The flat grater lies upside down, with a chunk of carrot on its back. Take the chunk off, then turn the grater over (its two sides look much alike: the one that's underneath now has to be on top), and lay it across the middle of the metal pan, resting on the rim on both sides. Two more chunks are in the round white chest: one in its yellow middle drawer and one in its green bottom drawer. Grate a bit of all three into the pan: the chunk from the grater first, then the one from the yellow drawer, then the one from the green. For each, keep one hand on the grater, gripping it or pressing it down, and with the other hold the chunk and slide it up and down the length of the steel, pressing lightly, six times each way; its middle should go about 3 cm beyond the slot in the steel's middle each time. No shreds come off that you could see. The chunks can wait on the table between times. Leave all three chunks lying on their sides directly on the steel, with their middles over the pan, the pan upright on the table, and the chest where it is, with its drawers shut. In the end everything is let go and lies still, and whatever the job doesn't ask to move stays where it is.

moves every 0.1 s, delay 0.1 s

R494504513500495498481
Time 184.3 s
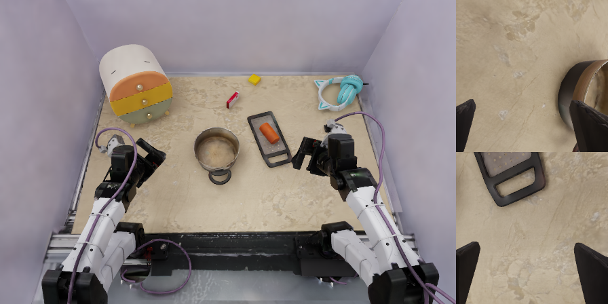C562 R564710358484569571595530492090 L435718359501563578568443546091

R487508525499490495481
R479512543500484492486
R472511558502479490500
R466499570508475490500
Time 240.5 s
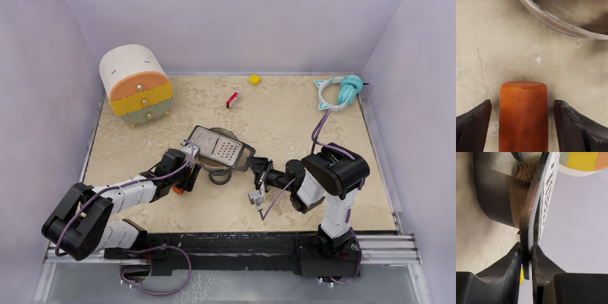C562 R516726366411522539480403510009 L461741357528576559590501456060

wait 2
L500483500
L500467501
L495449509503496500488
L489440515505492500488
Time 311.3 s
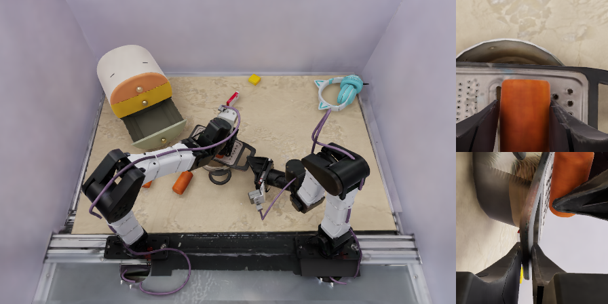C562 R516726366411522540480403510009 L497720382530561573592500462044

L464523496490499508490
L447524505491506511490
L446525505492507513490
L446524504493506513490
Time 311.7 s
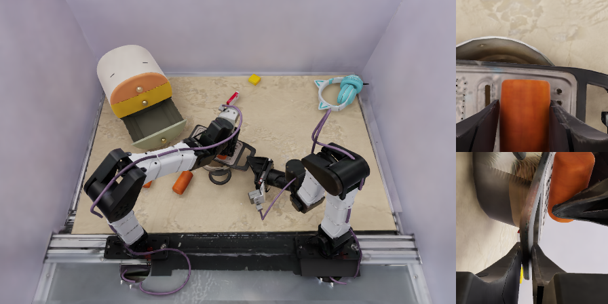C562 R516726366411522540480403510009 L495720383532562571593496462044

L454525500492505511490
L455526498492503510490
L461528495492501509490
L464529493492500509490
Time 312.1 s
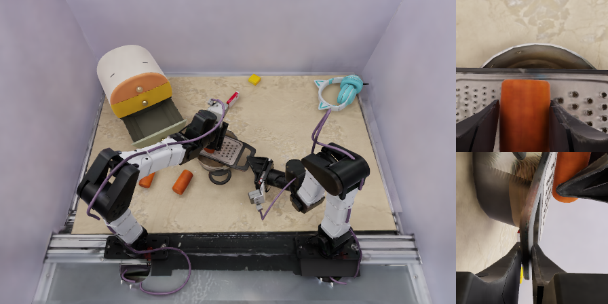C562 R516726366411522540480403510009 L487720388534562571591498458044

L467531491491500509490
L465531492491499510490
L464530491490498510490
L466530490490498510490
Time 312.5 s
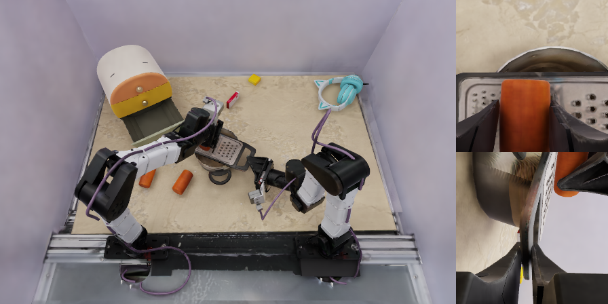C562 R516726366411522540480403510009 L483720391535561571590499456044

L468532488489498509490
L468532488489498509490
L468531488489497509490
L470532487489497509490
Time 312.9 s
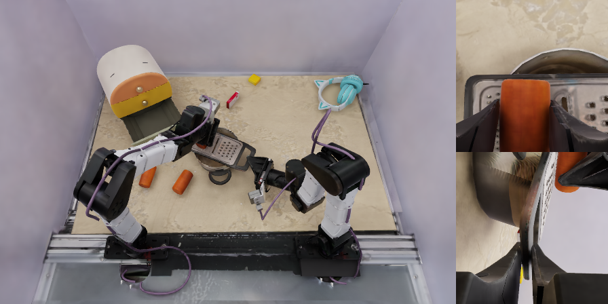C562 R516726366411522540480403510009 L480720392535561571590500456044

L473532485489497509490
L476532483488497509490
L476532483488497509490
L476532483488497509490
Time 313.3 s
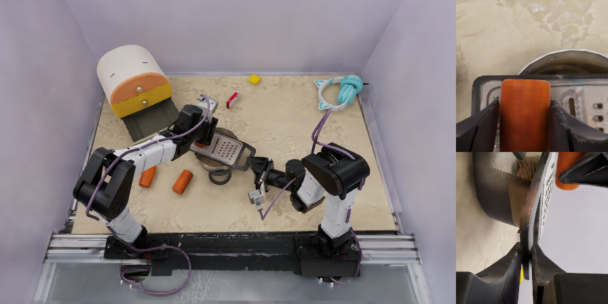C562 R516726366411522540480403510009 L479720393535560572590500456044

L500500500500500500490
hold
hold
hold
L498501500
L498501500
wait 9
L499501500500500500514
L499501500500500500511
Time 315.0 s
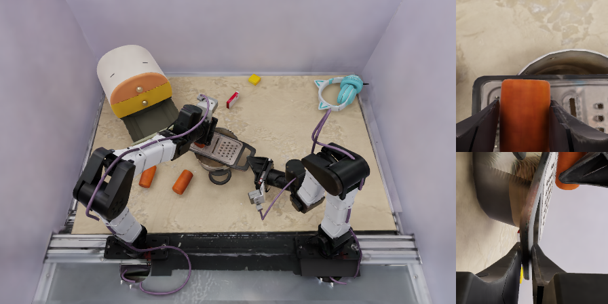C562 R516726366411522540480403510009 L479720393535560571590500456044

L500501500500500500511
hold
L501497502
L501497502
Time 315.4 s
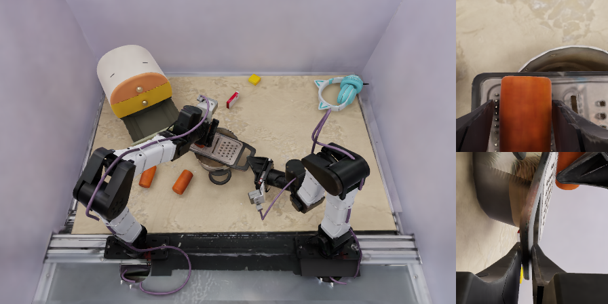C562 R516726366411522540480403510009 L479721393535561571590500456054

L501481502
L501465502
L490452497504491500500
L480439495510482499500
L465447487516471499500
L456463481518463499500
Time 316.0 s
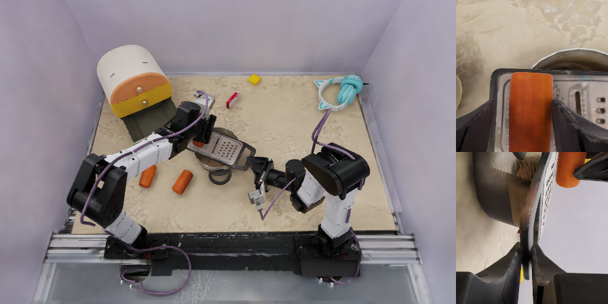C562 R516726366411522540480403510009 L475712392528559576593503463054

L449487475517457499500
L445496477518454499500
L444503482521452498500
L443507483525452497500
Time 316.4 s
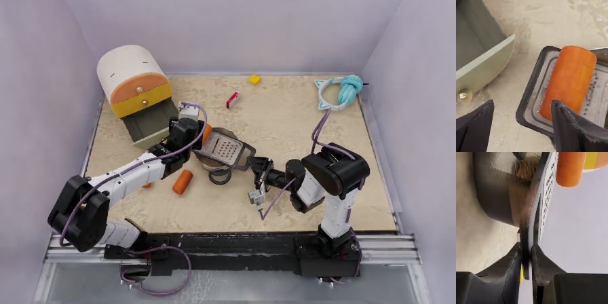C562 R516726366411522540480403510009 L462710383497548588599511498054

L450523486524457497500
L458536488522463496500
L466540501519472496500
L471536512517479495500
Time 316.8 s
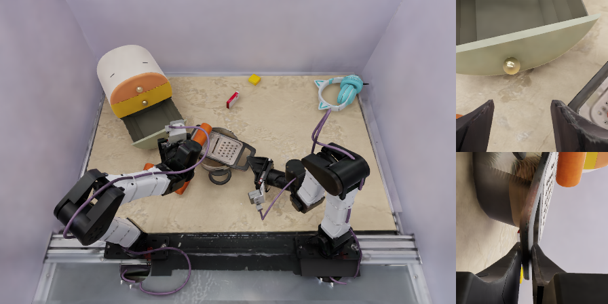C562 R516726366411522540480403510009 L447723377462534586593514535054

L476515528516486493500
L478499538515490492500
L482488541513495493500
L488486542509500495500
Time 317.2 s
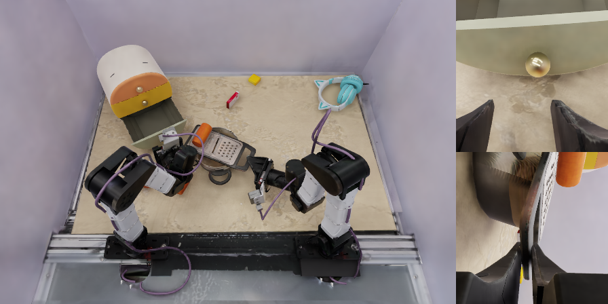C562 R516726366411522540480403510009 L438734381449528581586510550054

L490485549507503496500
L488484555506504497500
L484486560504504497500
L482486563504504498500
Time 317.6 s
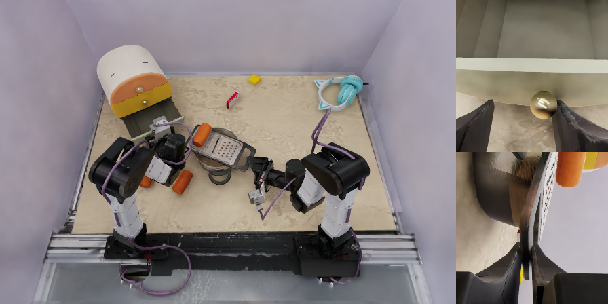C562 R516726366411522540480403510009 L430733393447526581584506553054

L484486561504505498500
L486487557503506498500
L491490546502506499500
L494491538502505499500
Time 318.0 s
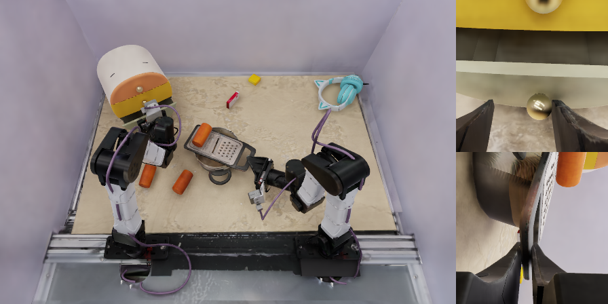C562 R516726366411522540480403510009 L422731409447525581584504554054

L496494530501505499500
L496496527501504499500
L498495520500503499500
L501495515
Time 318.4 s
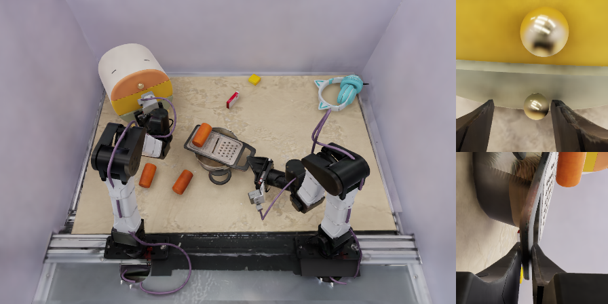C562 R516726366411522540480403510009 L419731416449525582585503552054

L504495510
L504494509
L503494508
L503494508
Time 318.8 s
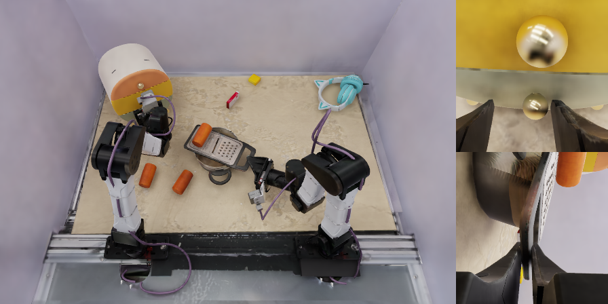C562 R516726366411522540480403510009 L419731417449526582586503552054

L503493508
L502494507
L501494505
L500496503
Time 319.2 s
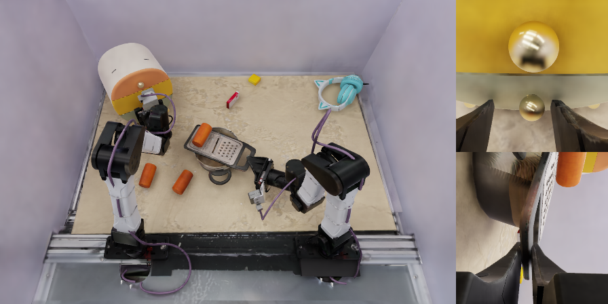C562 R516726366411522540480403510009 L419730419451526583586504550054

L499496502
L500497502
L500497502
L499497501
L499497501
L500497501
L500497501
L500498501
L500498501
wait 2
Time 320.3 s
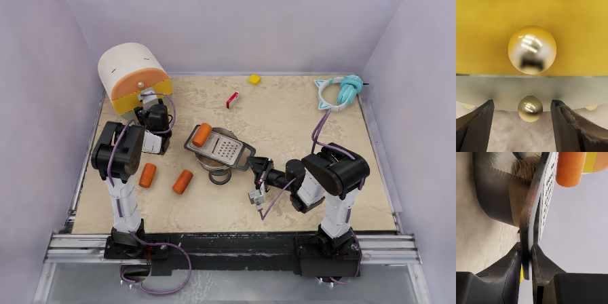C562 R516726366411522540480403510009 L420730419451525583586503550054

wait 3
L506494488
L513486476
L515484456493507499510
L515483436487513498510
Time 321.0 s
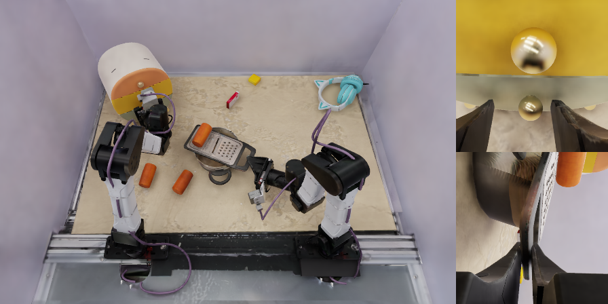C562 R516726366411522540480403510009 L420728418451525584587502550056

L511491424478520497507
L509504420471525497500
L509521416464529497500
L507534411459531499500
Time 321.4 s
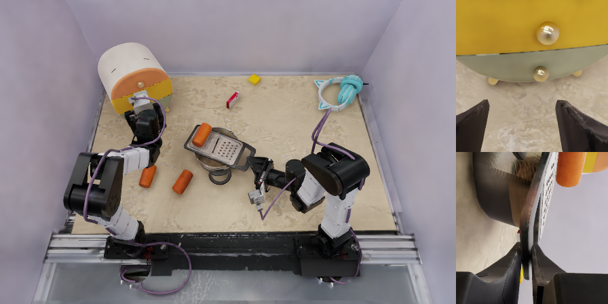C562 R516726366411522540480403510009 L422713402466531589593500536064

L510541405456533499500
L514543402455534499500
L515545399455535498500
L516544397455535497500
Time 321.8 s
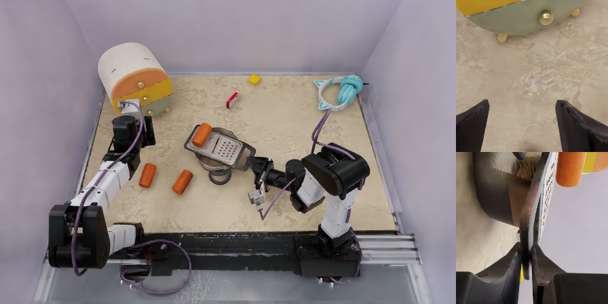C562 R516726366411522540480403510009 L421712383488552584599505511064

L516549418463528497500
L517549440472521497500
L516540461481515498500
L513534469486510498500
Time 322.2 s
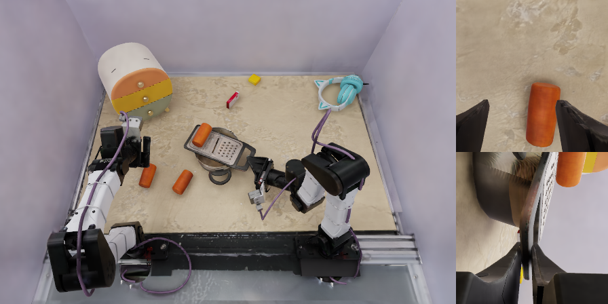C562 R516726366411522540480403510009 L422719366504572569599504490064

L510528473488507498500
L509524476489505498500
L508522477489505499500
L508522477489504499500
